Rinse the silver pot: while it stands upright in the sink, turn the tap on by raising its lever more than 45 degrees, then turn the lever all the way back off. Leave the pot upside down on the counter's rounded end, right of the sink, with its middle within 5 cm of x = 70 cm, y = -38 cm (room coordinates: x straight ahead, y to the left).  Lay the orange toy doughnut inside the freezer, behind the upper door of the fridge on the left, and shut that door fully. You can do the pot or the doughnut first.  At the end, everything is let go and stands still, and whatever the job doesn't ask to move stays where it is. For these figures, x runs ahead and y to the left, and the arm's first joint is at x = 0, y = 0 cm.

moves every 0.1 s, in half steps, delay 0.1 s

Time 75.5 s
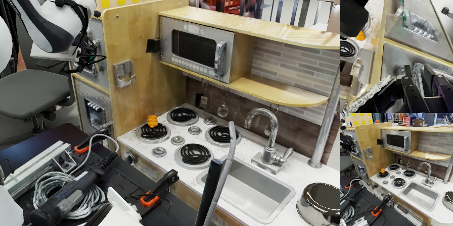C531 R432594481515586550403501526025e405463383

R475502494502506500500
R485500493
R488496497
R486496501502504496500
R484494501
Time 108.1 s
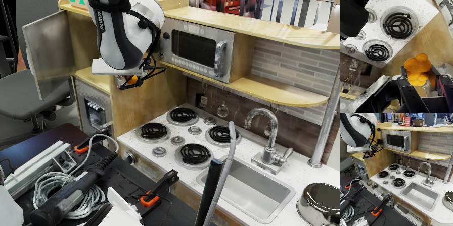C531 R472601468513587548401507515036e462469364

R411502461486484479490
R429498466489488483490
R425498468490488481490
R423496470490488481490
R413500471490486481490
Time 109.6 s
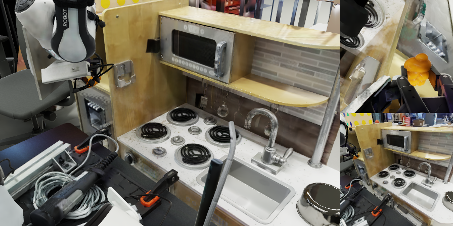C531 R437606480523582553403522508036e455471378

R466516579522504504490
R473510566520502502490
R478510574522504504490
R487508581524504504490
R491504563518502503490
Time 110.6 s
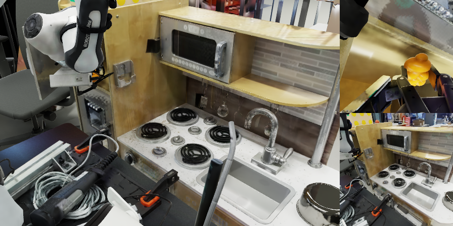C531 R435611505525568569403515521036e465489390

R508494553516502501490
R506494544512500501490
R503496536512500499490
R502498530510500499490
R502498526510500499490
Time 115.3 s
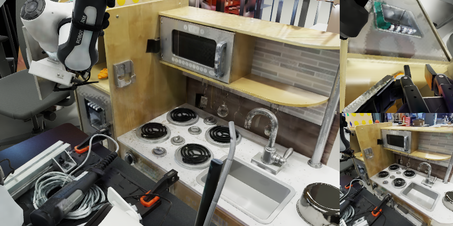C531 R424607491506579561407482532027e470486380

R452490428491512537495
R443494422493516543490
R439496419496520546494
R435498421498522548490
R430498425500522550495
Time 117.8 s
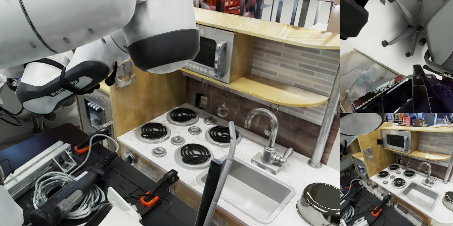C531 R387611460469574559455434560000e494520362

R494486525
R496486524
R496488524
R496490522
R495494514
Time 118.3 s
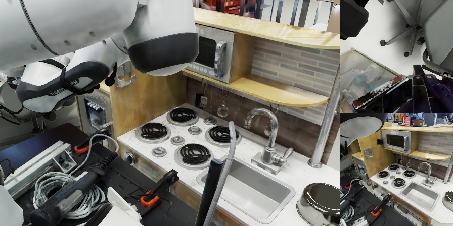C531 R387610462469574560455433559000e494521362

R495496508
hold
hold
hold
R504500498
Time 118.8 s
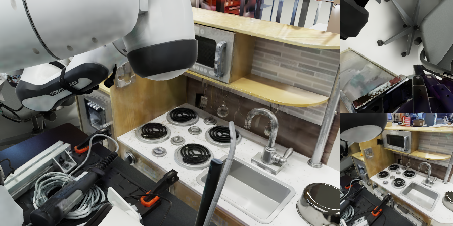C531 R386609464469573561455432558000e494523363

R504500498
R504500498
R504500498
R504500498
R504500498
R504500498
R504500498
R504500498
R504500498
R504500498
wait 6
R506500520
R512500543
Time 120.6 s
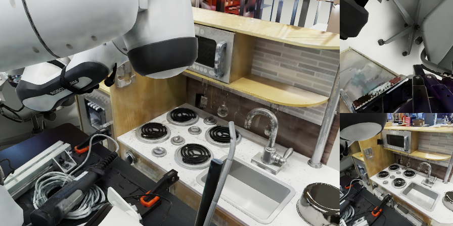C531 R387609464469573561455433558000e494522363

R534500551500502496500
R551500554497502490500
R567502533497504484500
R582502515494506478500
R575500506496504480500
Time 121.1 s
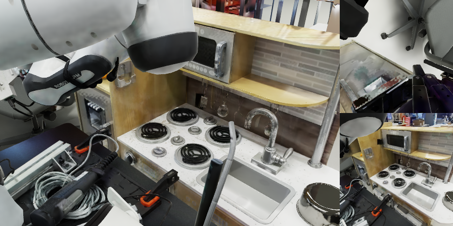C531 R395609470474576560454436561000e493519363

R587500503494508476500
R594500500494510472500
R582500499494510474500
R587500503494510470500
R591502507493510468500
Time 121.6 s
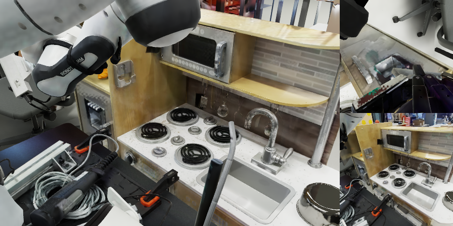C531 R410609471487580558449444566000e492509361

R579502506494508472500e484454499
R584502515493504468500
R590500523495502466500
R580500526496500470500
R583500535495500468500
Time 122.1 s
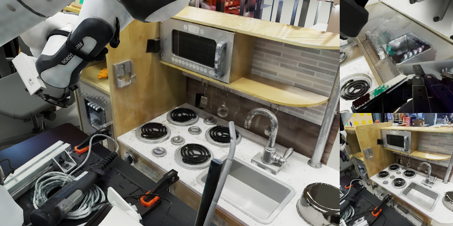C531 R424609473503583555443456569000e489501360

R580500542495500468500
R572502544496500470500
R562502545498498474500
R552506542496498478500
R545508534497498482500
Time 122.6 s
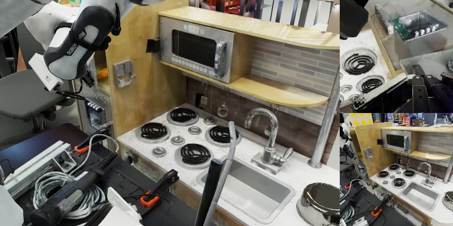C531 R436608478516583554437466570000e486496362

R539510531497500484500
R526510526497500488500
R520510524497500492500
R518512523
R518512523
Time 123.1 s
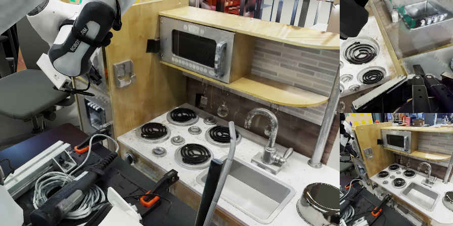C531 R442608481521582553435471570000e485495364

R518512521
R514512521
R512512521
R512512521
R508514519
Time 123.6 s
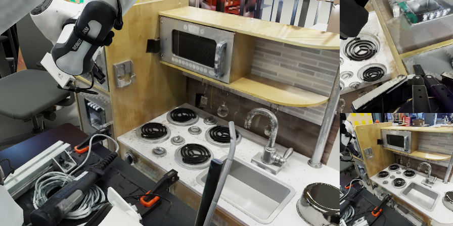C531 R444608483522582553435472571000e485495365

R505514516
R501514514
R499514512
R499514512
R499514512
R499512512
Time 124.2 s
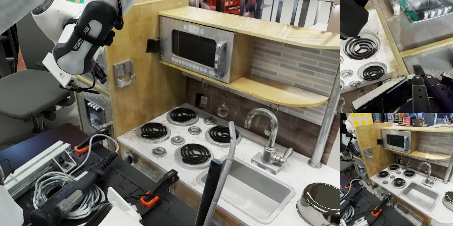C531 R445608483523582552435473571000e485495365

R501508512
R501504512
R503500512
R503500512
R503500512
R493490485502500502516
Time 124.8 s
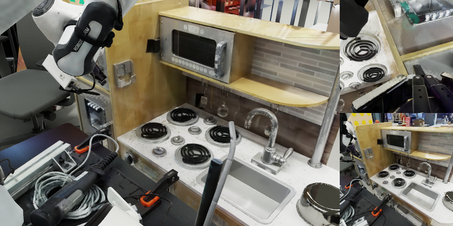C531 R445610483522583552434474571000e484495366

R485478459502500502516
R482476455502500502514
R481464437504500500539
R482462425502502500535
R483462419502504500533
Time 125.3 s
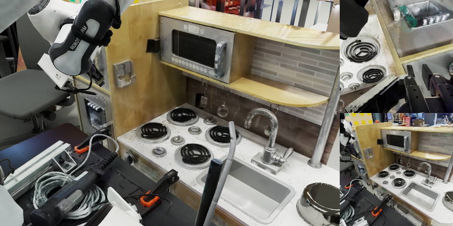C531 R442608480521583552433473569024e484494364

R488470433502504500523
R491474439502504498540
R491476445502504500540
R490476449502504500537
R492478452502504500531
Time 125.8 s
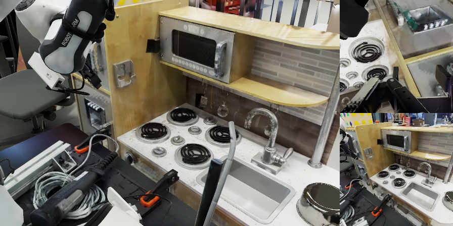C531 R439604472521582553433473569062e483488358

R494480456502504500522
R495480460502504500512
R495480462
R495480462
R497482466
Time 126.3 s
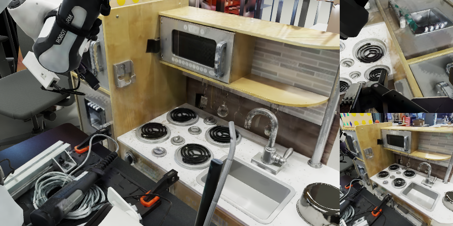C531 R438601468521582553433473569089e482485354

R498486470
R500488476
R500490480
R501490482
R501490484
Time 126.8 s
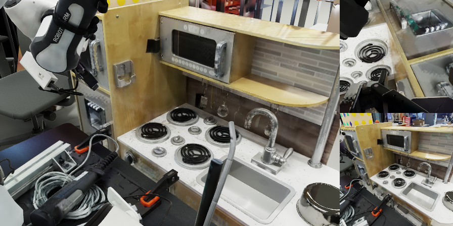C531 R438601466521582553433473569089e481484353

R501490486
R501494490
R502496494
hold
hold
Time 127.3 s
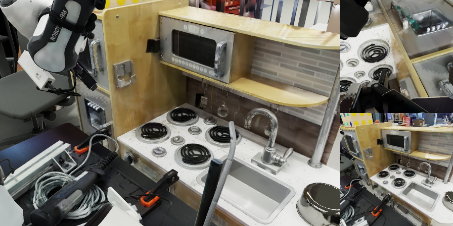C531 R438600463522582553434473570089e480482351

R498500506
R498500506
R498500506
R498500506
R498500506
R498500506
R498500506
R498500506
R498500506
R498500506
R498500504
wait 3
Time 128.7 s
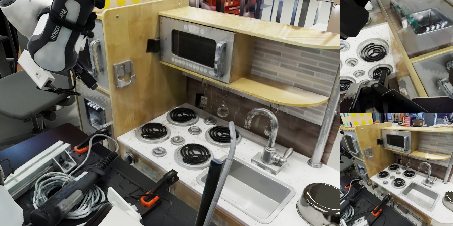C531 R438599464522582553434472570089e480481351

hold
hold
hold
hold
hold
hold
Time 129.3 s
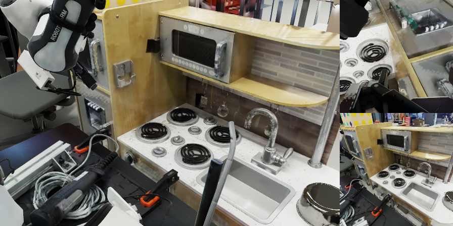C531 R437599464522582553434472570089e480482351

hold
hold
hold
hold
hold
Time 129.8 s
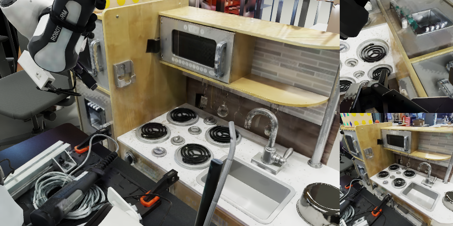C531 R437599464522582553434472570089e480482351

hold
hold
hold
hold
hold
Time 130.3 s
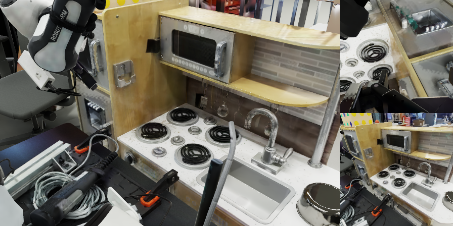C531 R437599464522582553434472570089e480482351

done
